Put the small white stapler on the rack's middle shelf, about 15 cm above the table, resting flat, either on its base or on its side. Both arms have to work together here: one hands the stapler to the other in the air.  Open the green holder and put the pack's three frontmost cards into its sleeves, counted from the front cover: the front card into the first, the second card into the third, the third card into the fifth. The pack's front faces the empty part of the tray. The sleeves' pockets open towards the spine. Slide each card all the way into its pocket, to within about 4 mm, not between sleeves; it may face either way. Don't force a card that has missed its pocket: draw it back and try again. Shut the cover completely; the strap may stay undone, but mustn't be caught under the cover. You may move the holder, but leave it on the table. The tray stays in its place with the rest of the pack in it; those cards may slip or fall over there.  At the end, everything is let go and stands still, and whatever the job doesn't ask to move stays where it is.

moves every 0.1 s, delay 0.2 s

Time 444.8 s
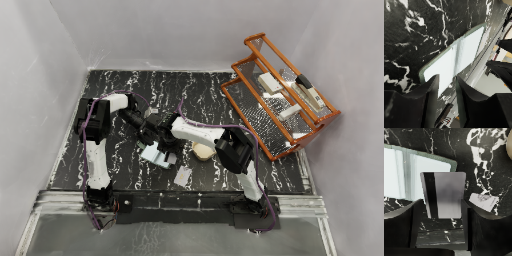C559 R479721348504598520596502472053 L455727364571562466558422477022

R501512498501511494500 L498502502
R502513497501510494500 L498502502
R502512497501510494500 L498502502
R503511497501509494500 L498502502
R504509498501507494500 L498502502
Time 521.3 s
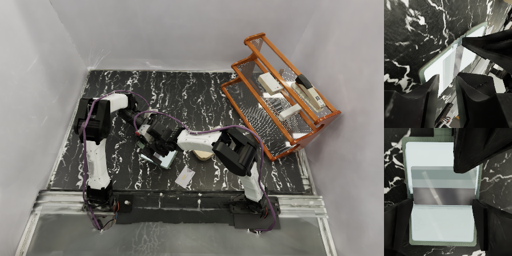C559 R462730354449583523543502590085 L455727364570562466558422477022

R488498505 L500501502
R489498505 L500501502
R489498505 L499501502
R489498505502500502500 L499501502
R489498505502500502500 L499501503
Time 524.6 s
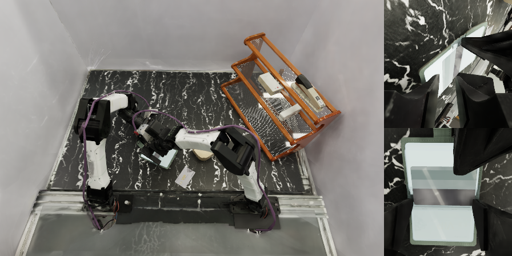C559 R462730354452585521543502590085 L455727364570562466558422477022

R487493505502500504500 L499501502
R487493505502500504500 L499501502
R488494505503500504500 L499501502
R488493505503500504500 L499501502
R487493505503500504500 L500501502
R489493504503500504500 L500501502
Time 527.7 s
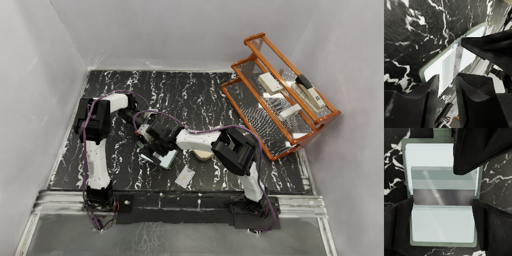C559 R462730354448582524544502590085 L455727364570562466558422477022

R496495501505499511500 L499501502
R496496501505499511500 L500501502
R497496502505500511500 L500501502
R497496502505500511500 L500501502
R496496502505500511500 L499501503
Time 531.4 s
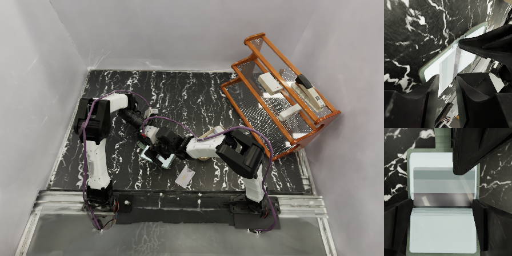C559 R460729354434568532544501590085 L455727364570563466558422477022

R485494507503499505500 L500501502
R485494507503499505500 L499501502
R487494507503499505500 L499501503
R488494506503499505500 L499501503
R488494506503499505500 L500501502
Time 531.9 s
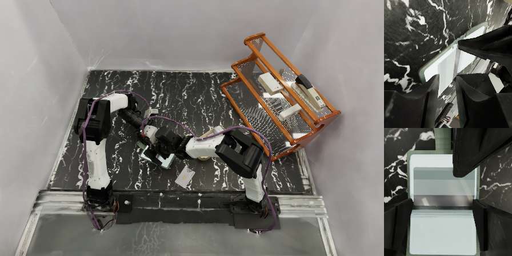C559 R460729355434568531544501590085 L455727364570563466558422477022

R488494506503499505500 L500501502
R488494506503499505500 L500501502
R488494506503499505500 L499501503
R488494506503499505500 L499501503
R488494506503499505500 L499501503
R488494506503499505500 L500501502
R488494506503499505500 L500501502
R488494506503499505500 L500501502
R490495505503499505514 L499501503
R492496504503499505507 L499501503
R494497503503499505506 L499501503
R497498504503499504500 L500501502
R499499503503499504500 L500501502
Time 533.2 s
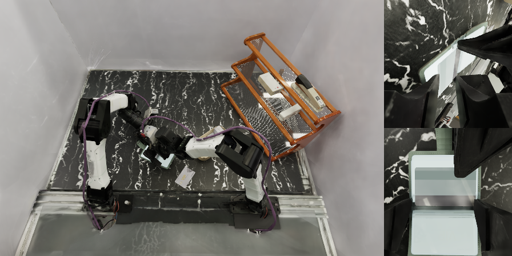C559 R460729354433568531544503590089 L455727364570563466558422477022

R501500502503499504500 L500501502
R503500501503499503500 L499501503
R505500500503499502500 L499501503
R507500499 L499501502
R509500498 L500501502
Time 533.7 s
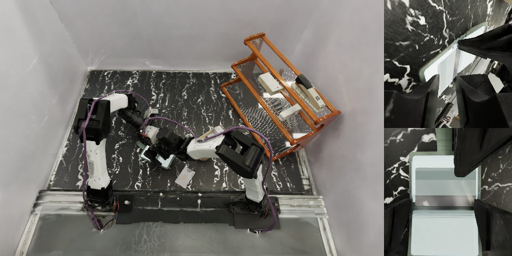C559 R460729354431565532544502590090 L455727364570563466558422477022

R512500497 L500501502
R514499497 L500501502
R513500497 L499501502
R513500497500499497500 L499501502
R513500497499499496500 L499501502
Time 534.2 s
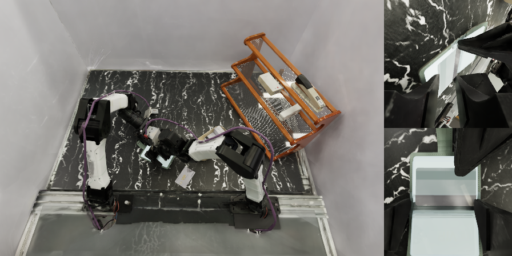C559 R460729354429562533544502590090 L455727364570563466558422477022

R513500496499499496500 L500501502
R513500497499499496500 L500501502
R513500497500499496500 L500501502
R512500497499500496500 L499501502
R510501497500500496500 L499501502
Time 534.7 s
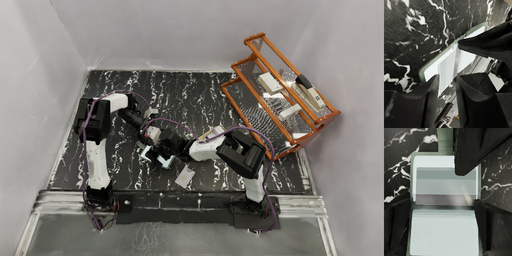C559 R461729354428562532543502590090 L455727364570563466558422477022

R506501498 L499501502
R503501498 L500501502
L500501502
L500501502
L499501502
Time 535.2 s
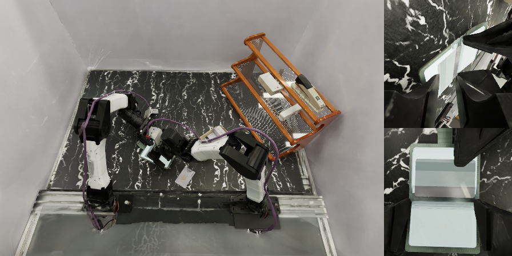C559 R463729353430564532542502591091 L455727364570563466558422477022

R501501500500501500460 L499501503
R500501500500500500460 L499501502
R499502498499500500460 L500501502
R497502496498498501487 L500501502
R496502495498498501491 L500501502
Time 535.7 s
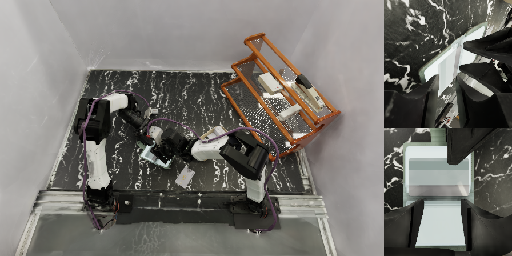C559 R464729355432564535545499589049 L455727364570563466558422477022

R496503496498498501500 L500501502
R496504496498498501500 L499501503
R496504497 L499501503
R496504498 L499501502
R497504498 L500501502
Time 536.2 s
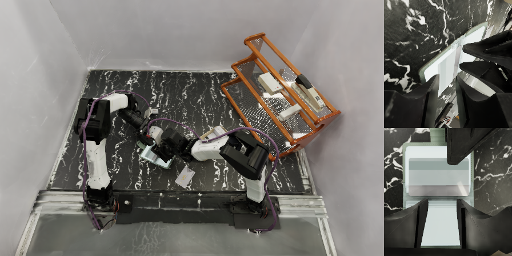C559 R464729355432564535545499589041 L455727364570563466558422477022

R497504498 L500501502
R497504498 L500501502
R497504498 L500501502
R497504499 L499501502
R498504500 L499501502
R499503500 L499501502
R499503500 L500501502
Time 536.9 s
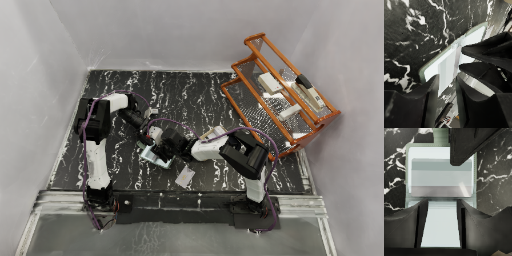C559 R463729354431564533544501590041 L455727364570563466558422477022

R499503500 L500501502
R499503501 L500501502
R499503500 L500501502
R499503500 L499501502
R499503500 L499501503
R499503501 L499501503
R499503500 L500501502
R499503500 L500501502
R498503501 L500501502
R498503501 L500501502
R497503502 L499501503
R496503502 L499501502
R495503502 L500501502
R494503503 L500501502
R493502504 L500501502
R492502504 L499501503
R491502504 L499501502
R490501505 L499501502
R488501505 L500501502
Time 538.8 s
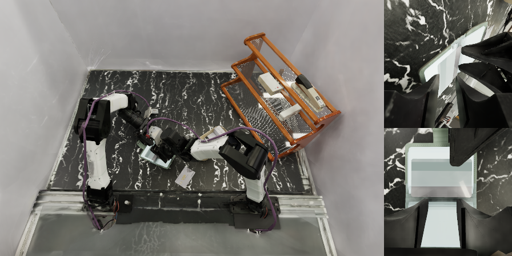C559 R463729354432565533544501590040 L455727364570563466558422477022

R487501506 L500501502
R488501506 L500501502
R500500500500500500500 L500501502
L499501502
L499501502
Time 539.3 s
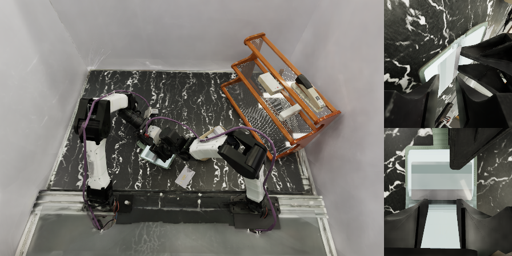C559 R462729355432565533544502590040 L455727364570563466558422477022

L500501502
R501500500501500502500 L500501502
R501500500502500505500 L500501502
R501500499503500507500 L499501503
R500500499504500508500 L500501503
R500500499504500509500 L500501502
R500500499504500509500 L500501502
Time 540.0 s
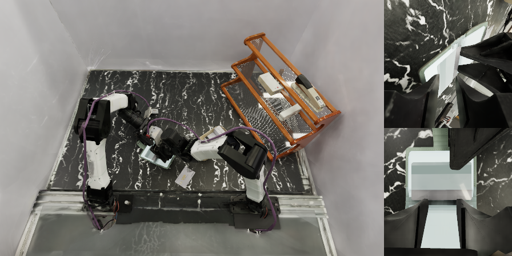C559 R462729355428561534544501590040 L455727364570563466558422477022

R499500499503500508500 L499501503
R499500499503499508500 L499501502
R498500500502499505500 L500501502
R497499500501499503500 L500501502
R495499500 L500501502
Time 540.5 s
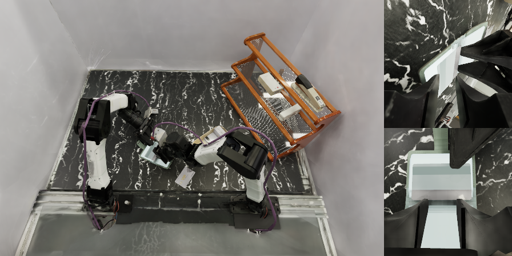C559 R462729355423552537544501590040 L455727364570563466558422477022

R495498501 L499501502
R494498502 L500501502
R493497503 L500501502
R492497502 L500501502
R492497503 L499501503
R491496503 L499501503
R491496504 L500501502
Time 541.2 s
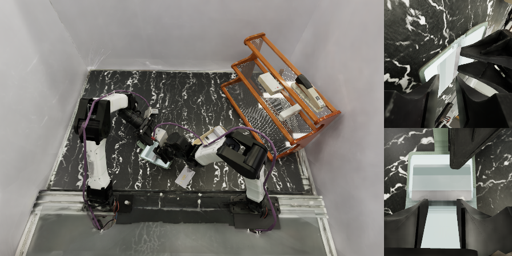C559 R462729355423551537544502590040 L455727364570563466558422477022

R490495504 L500501502
R490495505 L500501502
R490495505 L499501502
R490494506 L500501502
R490494506 L500501502
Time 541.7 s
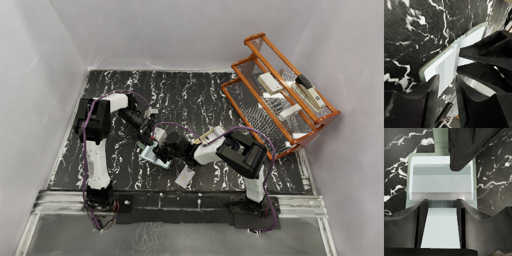C559 R461729355423552537544502590040 L455727364570563466558422477022

R490494506 L500501502
R490494505502500503500 L499501502
R490493505502500503500 L500501503
R490493505502500503500 L500501503
R490494506502500503500 L500501502
R490493506502500503500 L499501503
R490493506502500503500 L500501503
R490494506502500503500 L500501502
R490494505502500503500 L500501502
R490494505502500503500 L499501502
R490494506502500503500 L500501503
R490494506502500503500 L500501502
R489493506502500503500 L500501502
R489493506502500503500 L500501502
R488493506502500503500 L499501503
R487493507502500503500 L499501503
R487492507502500503500 L500501503
R486492507502500503500 L500501502
R485492507502499503500 L500501502
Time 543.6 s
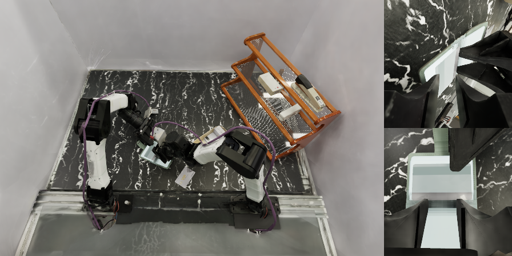C559 R461729355424553537545502589040 L455727364570563466558422477022

R485492508502499503500 L500501502
R485491508502499503500 L500501502
R485491507503499504500 L500501502
R485491507503499504500 L500501503
R485491508503499505500 L500501502
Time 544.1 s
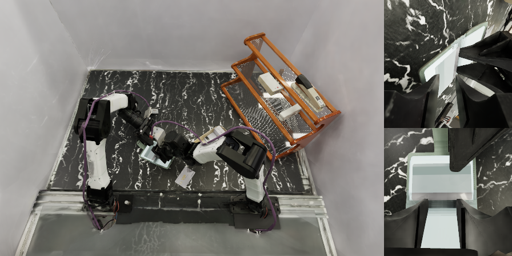C559 R461729355425555536545503589040 L455727364570563466558422477022

R485491507503499505500 L500501503
R485491507503499505500 L500501503
R485491507503499505500 L499501502
R485491507503499505500 L499501502
R485491507503499505500 L500501503
R485491507503499505500 L500501502
R485491507503499505500 L500501502
R485491507503499505500 L500501502
R485491507503499505500 L500501502
R487493506503499504500 L500501502
R490494505503499504500 L500501502
R492495504503499504500 L500500502
R495497503503499503500 L500500502
R497498501503499503500 L500499502
R499499500503499503500 L500497501
R499499500502499502500 L500496501
L500495501
L499495501
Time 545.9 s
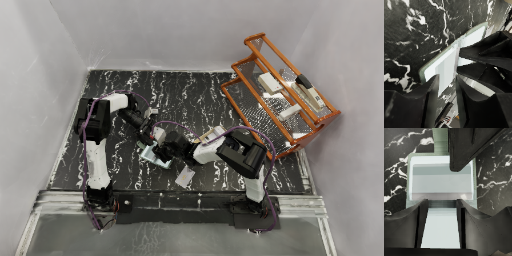C559 R461729355424553537545503589040 L455727364570563466558422477022

L497495502
L496495503
L495495503
L494496503
L494496504
L495497503
L495498503
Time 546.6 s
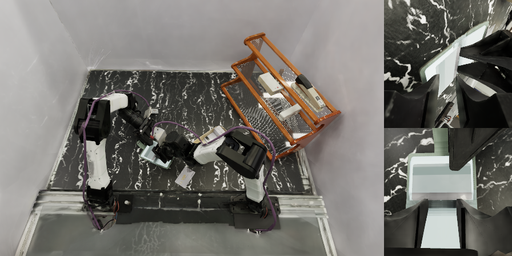C559 R461729355424553537545503589040 L454727364569564466559423476022

L496499503
L496500503
L496501503
L496502503
L496502503
L496502503
L496502503
L496502503
L496502503
L496502503
L496502503
L496502503
L496502503
L496502503
L496502503
L496502503
L496502503
R498499501 L496502503
R497498501502499501500 L496502503
R496498502 L496502503
R495497502502499502500 L496502503
R494497503502499502500 L496502503
R493496503502499503500 L496502503
R493496504502499503500 L496502503
R492495504502499503500 L496502503
R491495504502499502500 L496502503
R490495504502499502500 L496502503
R490494505502499502500 L496502503
R489494505502499503500 L496502503
R488493506502499502500 L496502503
R487493506502499503500 L496502503
R486493506502499503500 L496502503
R486492507502499503500 L496502503
R486492507502499503500 L496502503
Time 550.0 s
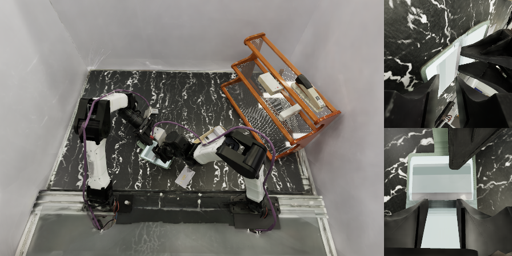C559 R461729355423553536545503589040 L454727364569564466559423475022

R488493506502500502500 L496502503
R491493505 L496502503
R491492505 L496502503
R491492506502500502500 L496502503
R491493505 L496502503
R491492505 L496502503
R491492505 L496502503
R491492505502500502500 L496502503
R491492505502500502500 L496502503
R491492505502500502500 L496502503
R491492505502500502500 L496502503
R491492505 L496502503
R495493504502500502540 L496502503
R498494502502500501540 L496502503
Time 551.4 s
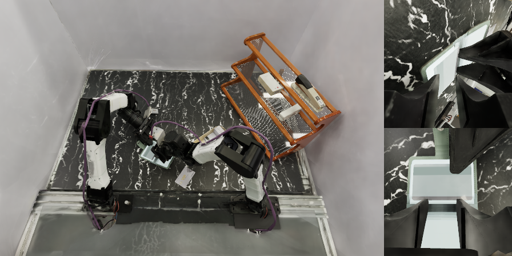C559 R460729355423553536544503590040 L454727364569564466559423475022

R504494502502501500540 L497501503
R512494509503505498515 L498501502
R518489507503505497510 L498500502
R524485508503507495500 L499499502
R533480502502507491500 L499496502
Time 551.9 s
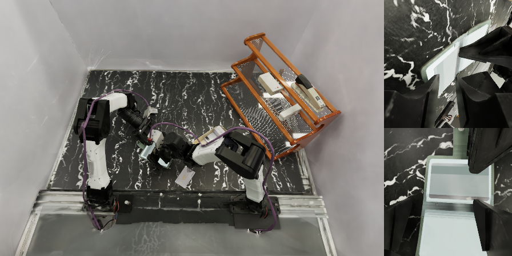C559 R458728350419552528537507593090 L453727365569564466559423476022

R537474498501507489500 L500494502
R540472492500508489500 L501490501
R542473487501508490500 L502486501
R528474492503507495500 L502486501
R526475490504507497500 L504480500
